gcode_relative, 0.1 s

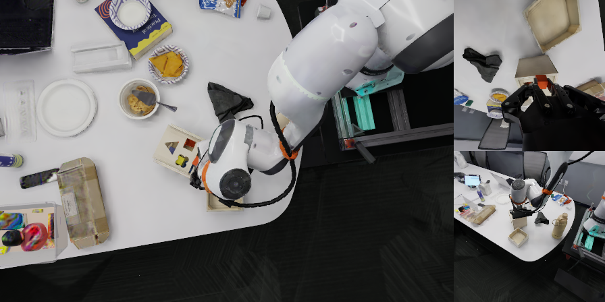R 560 243 185, 27 -22 -94, 66 75 2, 29. Camera 484 305 1135, -1 -9 -100, -99 14 0

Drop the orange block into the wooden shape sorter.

G91 G1 X5.4 Y-12.4 Z-3.1 A0.1 B-0.1 C1.1 S0.0
